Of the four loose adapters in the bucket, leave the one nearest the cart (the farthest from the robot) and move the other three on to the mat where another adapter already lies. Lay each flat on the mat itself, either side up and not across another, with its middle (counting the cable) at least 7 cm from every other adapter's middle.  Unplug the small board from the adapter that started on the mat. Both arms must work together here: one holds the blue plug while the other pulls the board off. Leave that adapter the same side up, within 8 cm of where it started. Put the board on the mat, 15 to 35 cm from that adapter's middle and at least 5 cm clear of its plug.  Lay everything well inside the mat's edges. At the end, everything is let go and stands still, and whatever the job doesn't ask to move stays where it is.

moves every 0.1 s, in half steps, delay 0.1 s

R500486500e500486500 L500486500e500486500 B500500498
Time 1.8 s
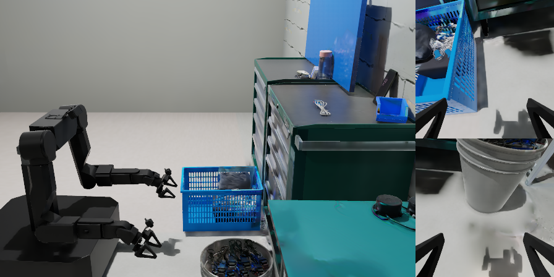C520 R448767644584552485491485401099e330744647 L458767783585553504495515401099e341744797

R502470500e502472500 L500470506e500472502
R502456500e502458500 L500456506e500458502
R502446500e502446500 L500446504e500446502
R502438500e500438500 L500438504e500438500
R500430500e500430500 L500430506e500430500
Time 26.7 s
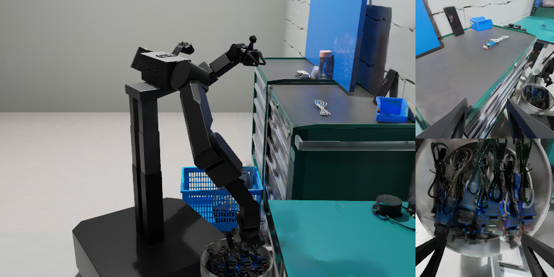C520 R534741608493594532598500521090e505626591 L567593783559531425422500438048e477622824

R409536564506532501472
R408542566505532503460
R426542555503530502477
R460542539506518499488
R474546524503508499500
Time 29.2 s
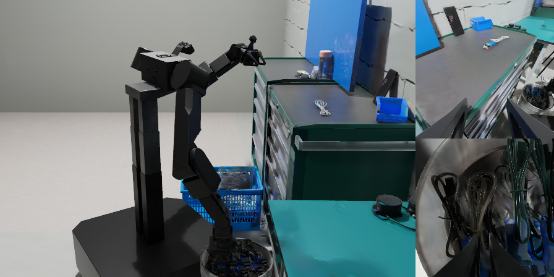C520 R514759621502594534600500494013e489639595 L567593783559531425422500438048e477622824

R506408509
R526376504
R549360535510488492490
R555362567520480494490
R554370587524476496490
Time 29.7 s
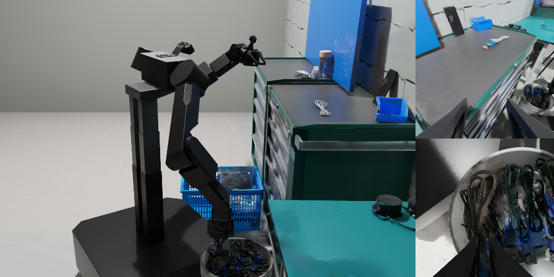C520 R513739626498593537600504496013e487626588 L567593783559531425422500438048e477622824

R554374585521476496490
R550376587521478496490
R548378586521478496490
R545378587521478496490
R545378587519478495490
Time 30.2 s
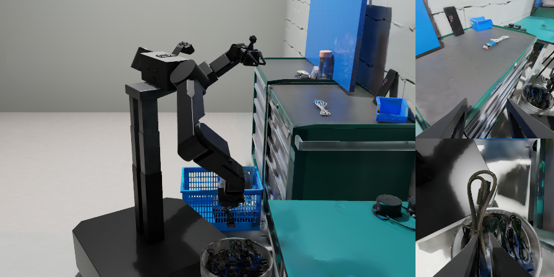C520 R522710648488583554599505514013e498612584 L567593783559531425422500438048e477622824

R542378584521476496490
R543376583521474496490
R550374583521476496490
R555370583523476493490
R551372574519478493490
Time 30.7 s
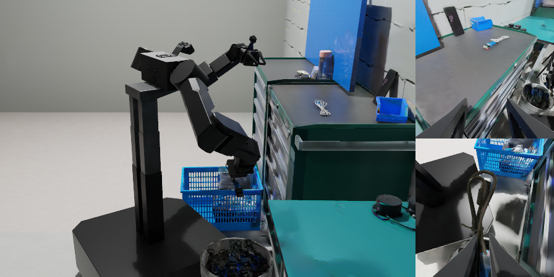C520 R528686665476573564596506529013e510603584 L567593783559531425422500438048e477622824

R546372570516480493490
R547368564500490488490
R546366559487500487490
R536364553484502488490
R529370548483504490490
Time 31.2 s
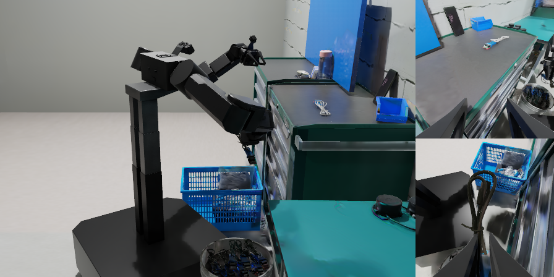C520 R540656680476573564595504531013e524588589 L567593783559531425422500438048e477622824

R532366543484506488490
R531366538482504487490
R542364535482504484490
R550362533481506481490
R574378524482510484490
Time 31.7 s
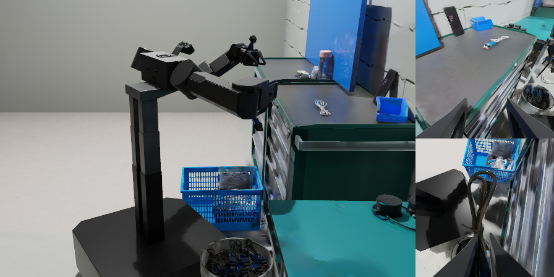C520 R550624688486585550598505519013e530575593 L567593783559531425422500438048e477622824

R594392515484516488490
R627424500487526490490
R639442496494530491490
R643466485495532497490
R644482480494528499490
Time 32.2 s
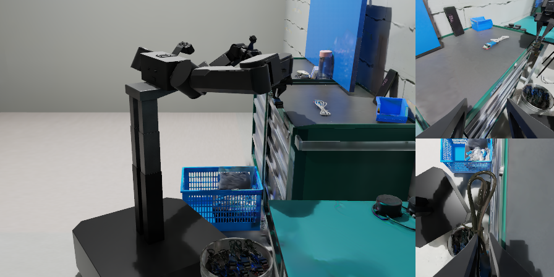C520 R574609688499590544600501501013e537560601 L567593783559531425422500438048e477622824

R643496478492528502490
R644500476492530502490
R643494478493530500490
R643494478493530500490
R645496479491530499490
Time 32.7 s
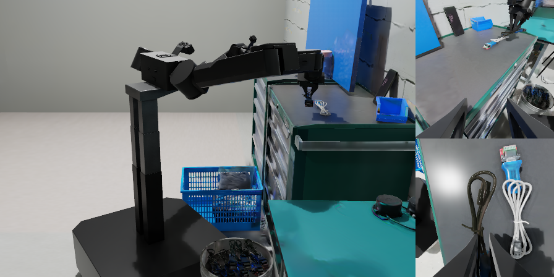C520 R607608682507592540598502478013e546551616 L567593783559531425422500438048e477622824

R646496480491530499490
R636500481492528498490
R626506482492528498490
R591518490497520498490
R564530499498512496490
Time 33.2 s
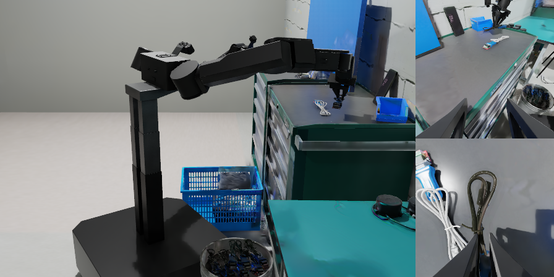C520 R637611675514594531590502456013e560551638 L567593783559531425422500438048e477622824

R533536511
R520542517
R506542525
R502542527
R498524529502496501525
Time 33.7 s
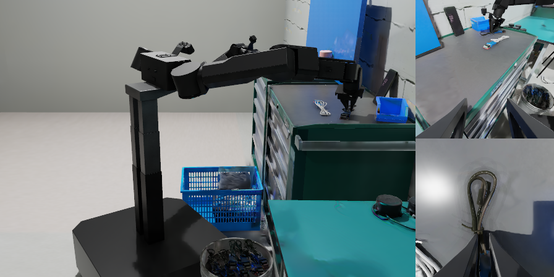C520 R643621672517594530588500452013e565558645 L567593783559531425422500438048e477622824

R495514527499496502525
R495514527501496503521
R494506529502494501500
R495504527502494501500
R493504526501494503500
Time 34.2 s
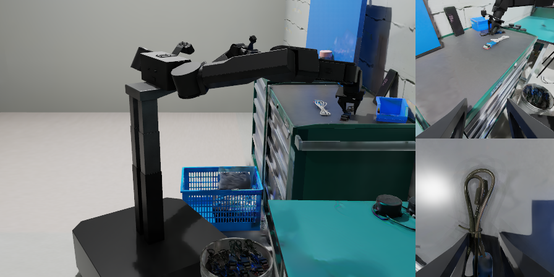C520 R644622672518594530587499451036e566559645 L567593783559531425422500438048e477622824

R496502526
R497502520
R498502511
R498502503
R498502503
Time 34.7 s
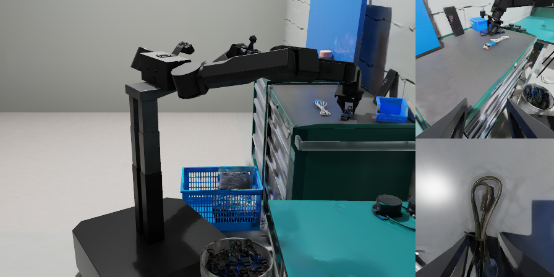C520 R644623674517594530588500453036e566559646 L567593783559531425422500438048e477622824

R498502503
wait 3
R499480502
R497456501
R475422506502496497500
R455394508506492494500
R407412513508480495500
R378464512507474497500
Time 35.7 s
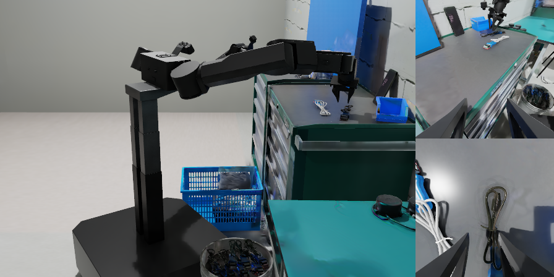C520 R637610679515594532591500458036e561553640 L567593783559531425422500438048e477622824

R351498516508468503500
R351500521506470501500
R353494524507470500500
R355492526507468500500
R357496522506470499500
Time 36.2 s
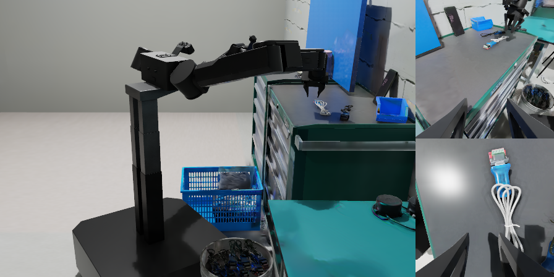C520 R601608685505592540599502483036e545551615 L567593783559531425422500438048e477622824

R358496520506470499500
R357496522507470497500
R360498521508470498500
R361518515508468498500
R367536510508466498500
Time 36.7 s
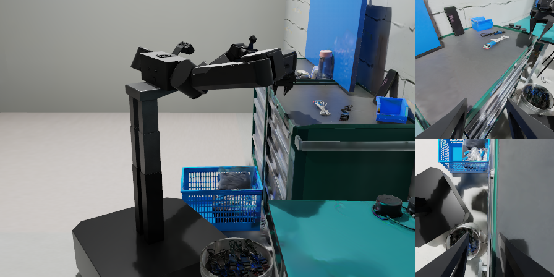C520 R571608690497590544600501506036e537559602 L567593783559531425422500438048e477622824

R383568498515472502500
R399586492523480505500
R423610480524486510500
R438624475520486513500
R453628469518490513500
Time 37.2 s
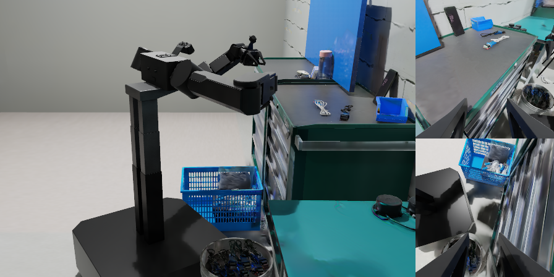C520 R548628689486582556596498527036e529577592 L567593783559531425422500438048e477622824

R460626466518490513500
R469626459518494513500
R475626454516496512500
R479624450514500508500e458580484
R486618451510504506500e447588486
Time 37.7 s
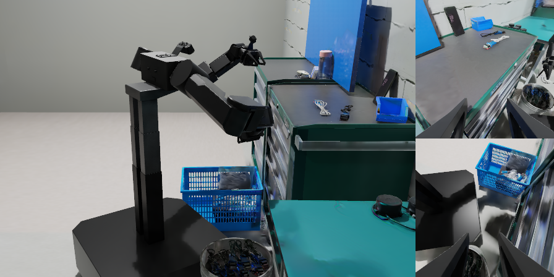C520 R536659680472571565592499540036e522593588 L567593783559531425422500438048e477622824

R486618439492514505500
R486622439483528501500
R480620429477528500500
R480614426478528498500
R483614421478526498500
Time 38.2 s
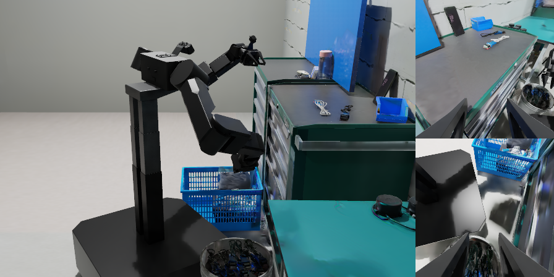C520 R532687665481578560596501529036e508608585 L567593783559531425422500438048e477622824

R479612419477526500500
R482614416477526500500
R477616415477526500500
R474620416477526500500
R475620419477526500500
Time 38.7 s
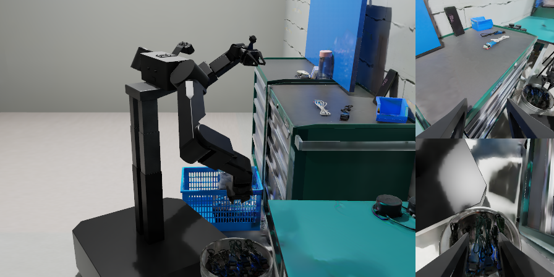C520 R529713645496589545599500510036e495617585 L567593783559531425422500438048e477622824

R479620435483522501496
R491620454488516500500
R500598477494510499500
R499576490497506501500
R500542500
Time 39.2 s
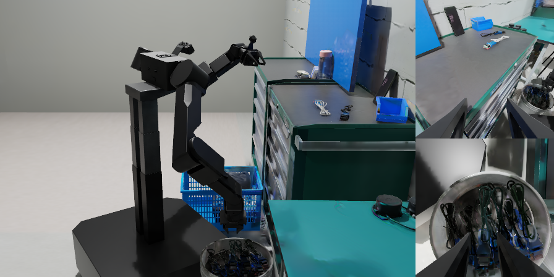C520 R525738631501594535600499498033e490629589 L567593783559531425422500438048e477622824

R503520507
R504508509
R505508510
R505508510
R504508512
R501506510
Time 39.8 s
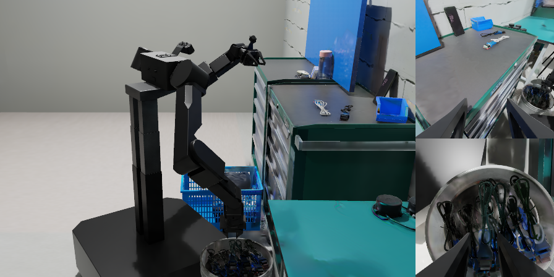C520 R525741631501594534600500498033e491632591 L567593783559531425422500438048e477622824

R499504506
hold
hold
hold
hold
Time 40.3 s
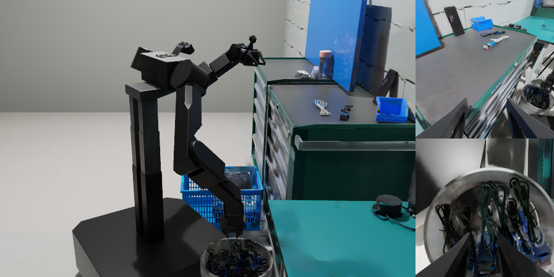C520 R525742632501594535600500497033e491633592 L567593783559531425422500438048e477622824

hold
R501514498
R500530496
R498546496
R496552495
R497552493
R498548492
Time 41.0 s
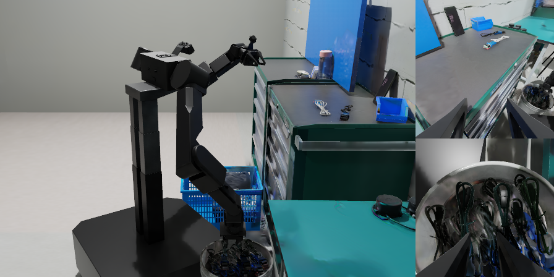C520 R525751632501594535600499498033e492639596 L567593783559531425422500438048e477622824

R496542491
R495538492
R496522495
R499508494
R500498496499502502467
